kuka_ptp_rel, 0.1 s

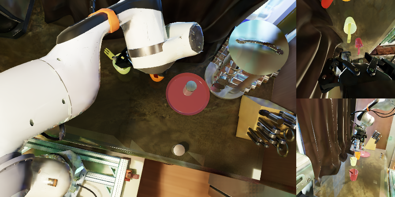R joints 5 2 -42 -123 39 100 -133, 457 -146 250, 12 66 -74, -98 18 0, 88. Camera 146 -314 1024, 20 4 -98, 22 -98 0

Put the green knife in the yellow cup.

END
